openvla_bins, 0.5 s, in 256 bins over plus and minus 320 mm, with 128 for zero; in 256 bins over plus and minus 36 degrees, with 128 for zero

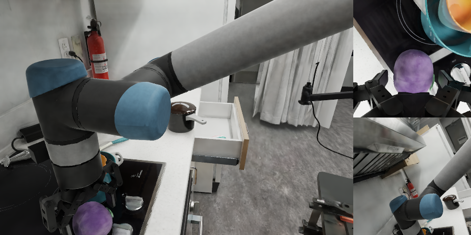R -168 196 439, -1 89 45, 64 -34 69, 85. Camera 614, 0 -89 -45

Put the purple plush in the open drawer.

128 128 128 128 128 128 255
